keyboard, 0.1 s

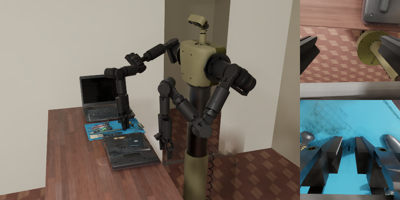R -149 833 1794, 10 99 -6, -52 0 -85, 18. L 77 784 1375, 4 100 2, -34 -1 94, 78. Camera 852, 0 34 94, 100 0 0

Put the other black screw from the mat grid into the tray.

R> r1 x5
